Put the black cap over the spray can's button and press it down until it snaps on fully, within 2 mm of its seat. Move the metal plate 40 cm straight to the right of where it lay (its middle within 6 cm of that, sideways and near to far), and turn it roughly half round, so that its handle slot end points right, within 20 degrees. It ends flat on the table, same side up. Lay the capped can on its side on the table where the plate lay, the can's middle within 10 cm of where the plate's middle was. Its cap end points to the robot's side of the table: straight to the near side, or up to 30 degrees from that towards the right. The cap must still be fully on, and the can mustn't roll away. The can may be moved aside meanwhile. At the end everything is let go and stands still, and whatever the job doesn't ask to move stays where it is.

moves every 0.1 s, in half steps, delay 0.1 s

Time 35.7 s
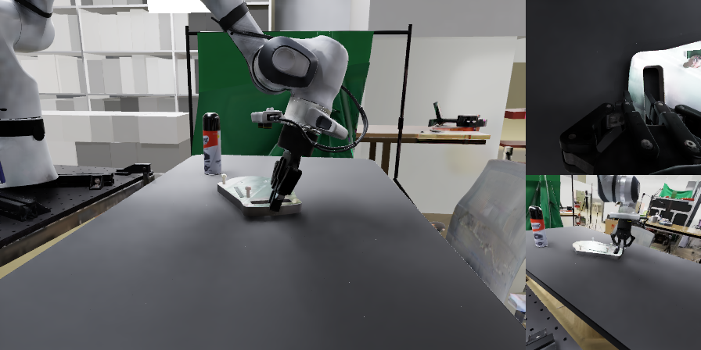C514 R505560428466593486487511599022e433424441

R387454462504554497490
R401460476506546496490
R413466482509540495490
R436476491511530496490
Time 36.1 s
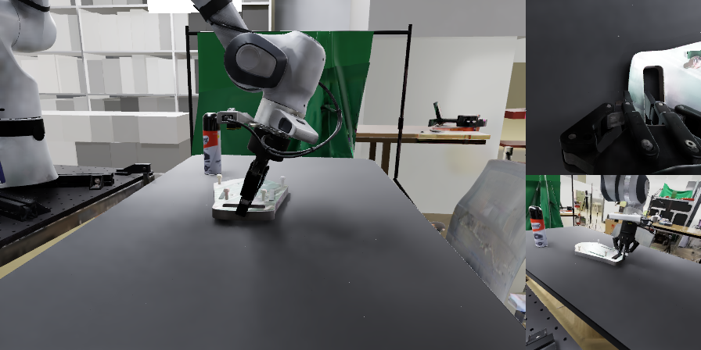C514 R489560422464593495512510599022e427417437

R454484493513522495490
R472490497513514495490
R485494499515508496490
R490500502515504496490
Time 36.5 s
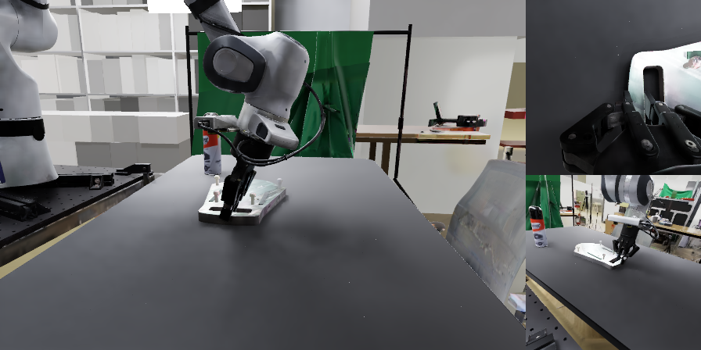C514 R483562421465594501522507597022e425414434

R492506503515502496490
R492506503513502497490
R493506501513502497490
R492506503513502497514
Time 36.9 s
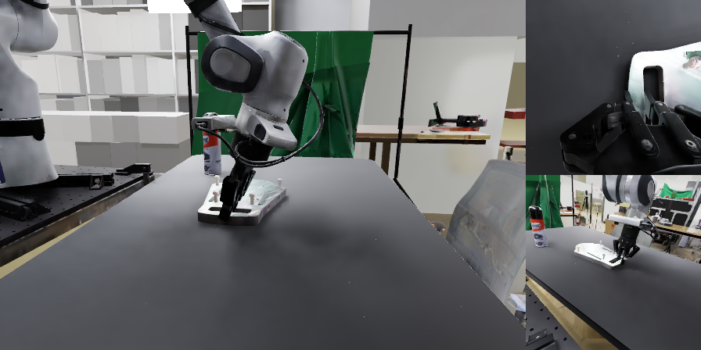C514 R483562421465594503523505597022e424414434

R492506503513502497511
R493506501511502496511
R491504505512500499500
R493502510509498500500
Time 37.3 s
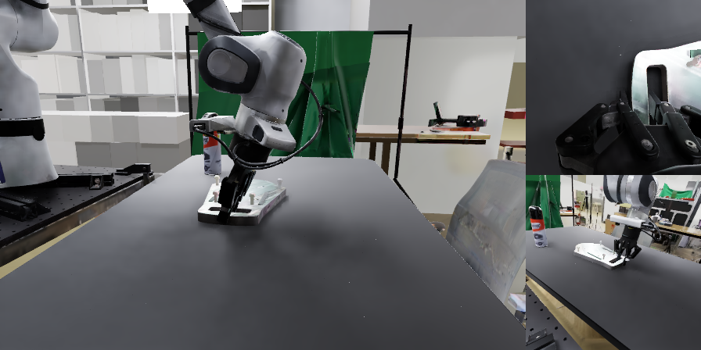C514 R483563420467594505525504597033e424414433

R496500512506498501500
R499498511
R500498509
R500498504
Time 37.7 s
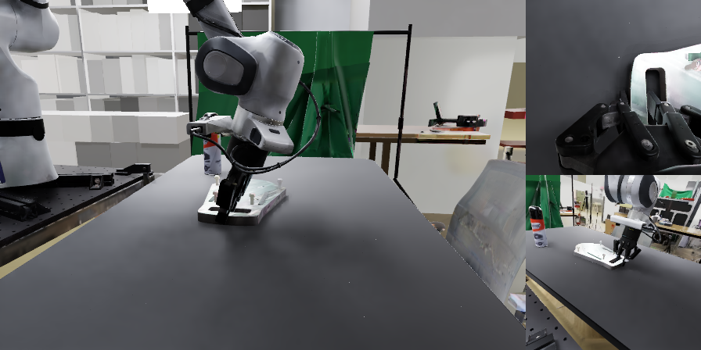C514 R482563421467594508524500597033e424414431

hold
hold
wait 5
R499484497
R499470497
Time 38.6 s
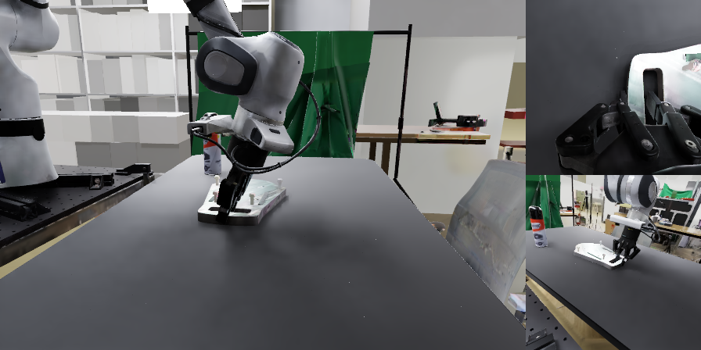C514 R482563421467594508524500597033e423413432

R500426500
R502388501
R499370547503502508540
R494366593507504517540
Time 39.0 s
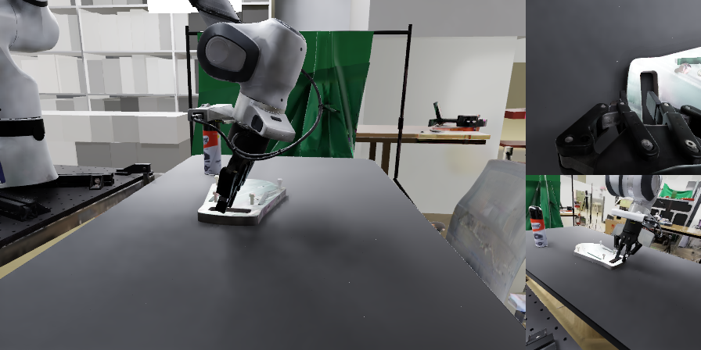C514 R482555421465593508524500597035e421410433

R491388640509504527540
R490412665508506533540
R492440679506508537533
R494460680507508539524
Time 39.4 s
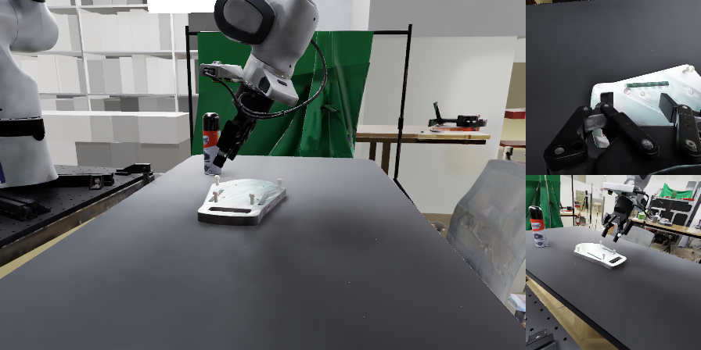C514 R480537441453587515525497597069e416405438

R497482679507510539514
R502500677507510539505
R505514676507510541500
R507520680507510541500
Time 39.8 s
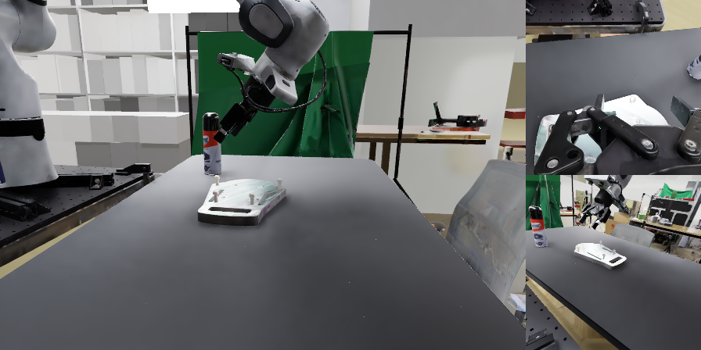C514 R476531470438576521528496596088e422409444

R509522681507510541500
R510522683506510543500
R511520668505510540500
R513520656504508538500
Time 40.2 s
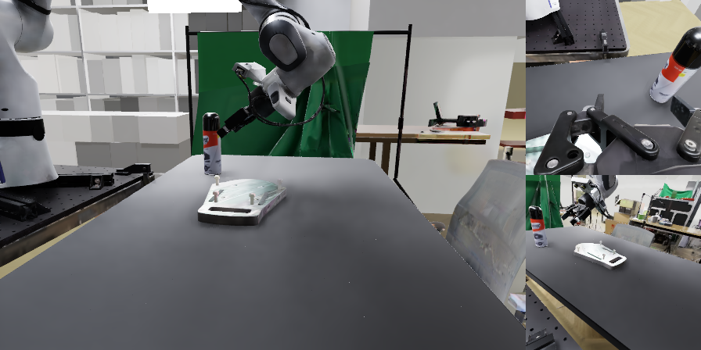C514 R474531497425560527532496595088e432421450

R516520617502508528500
R517520584500506522500
R517516546497506514500
R518512522496506509500
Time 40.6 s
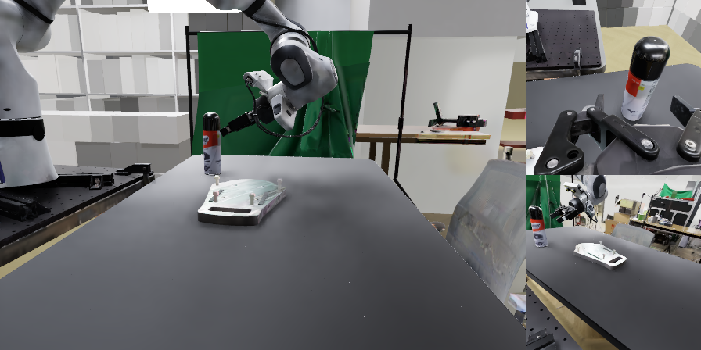C514 R474533516418548531534497594088e439433455

R515510510493504505500
R513508506492504503500
R511508505492504503500
R508508506492502503500
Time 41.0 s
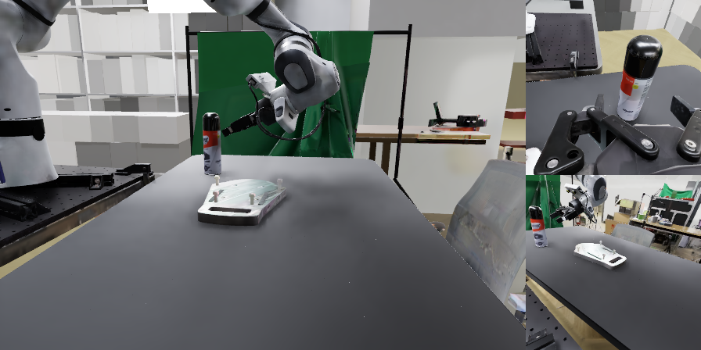C514 R475533516418547532535497594088e440436455

R506510505495502502500
R502510505
R501508503
hold
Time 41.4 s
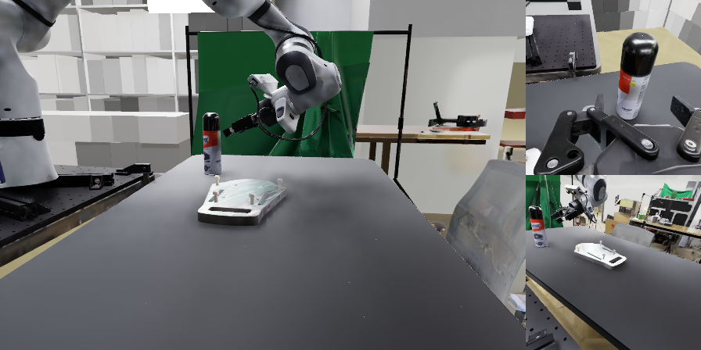C514 R475534517417546532536500593088e441437455

hold
R502498496
R500498496
R498500495
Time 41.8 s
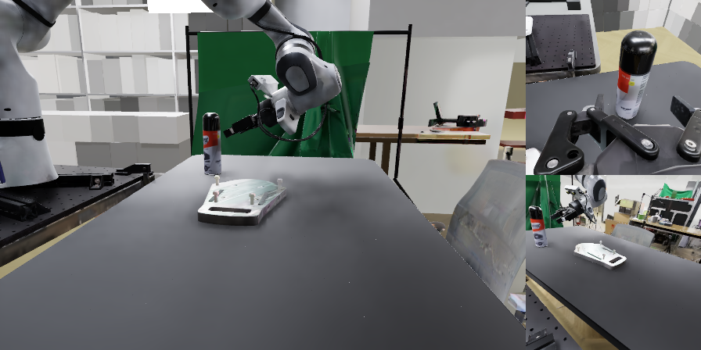C514 R476534518418547532536500593088e441438456

R497500496
R497500496
R497500496
R497500496
R497500496
R489504499
R482510505
R461520516
R447530527
R438536536
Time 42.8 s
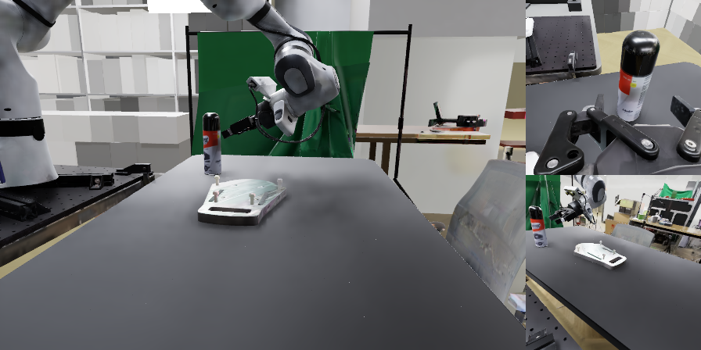C514 R473535518417546531536501593088e441438456

R434534539
R442526532
R450518524
R460510518504504495500
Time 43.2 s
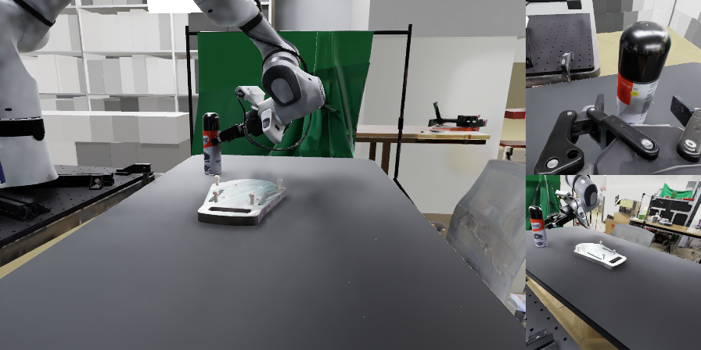C514 R464542523416546529534502594088e440436458

R467508517504504495500
R477502515504504495500
R487498514504504495500
R492496512504504495500
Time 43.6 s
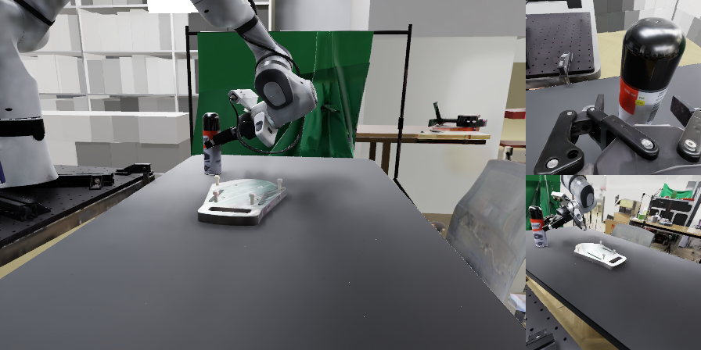C514 R460544524416546529534503594088e439435458

R496494512504506495500
R496494512504506495500
R496494512504506495500
R496494507
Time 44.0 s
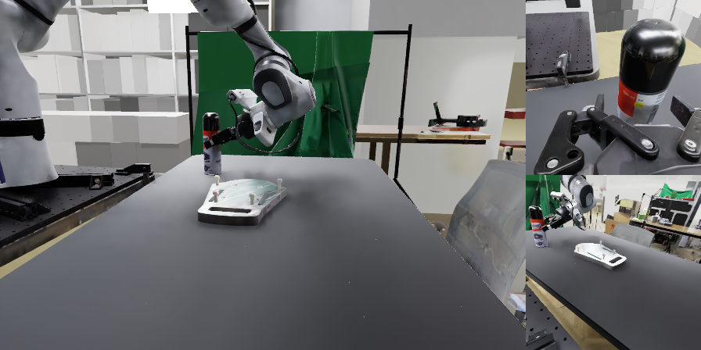C514 R460543525417546530535502594088e439434458

R496496503
hold
hold
hold
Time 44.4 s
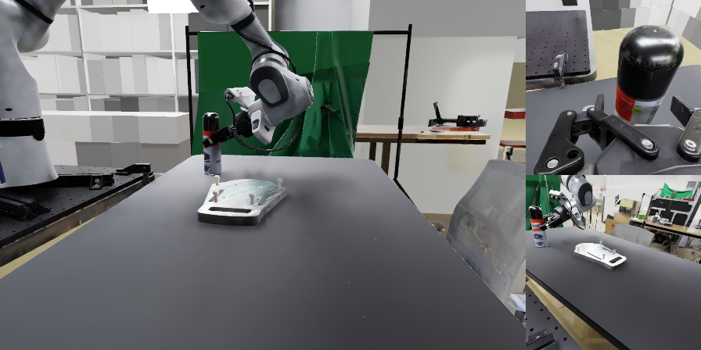C514 R459543525418547531536500593088e438432458

hold
hold
hold
hold
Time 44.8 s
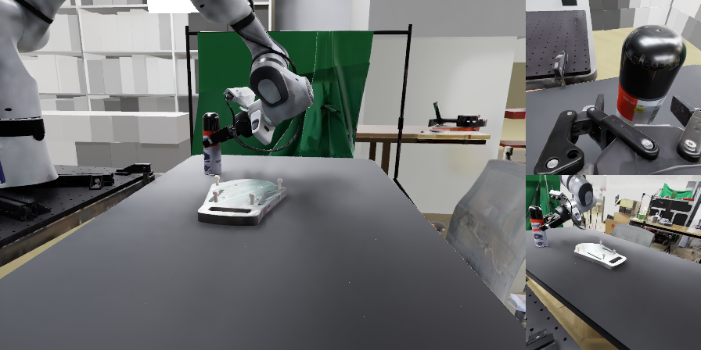C514 R460543525418547532536500593088e438431458

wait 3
R501502503500498500460
R501502503500498500460
R501502503500498500460
R501502503500498500460
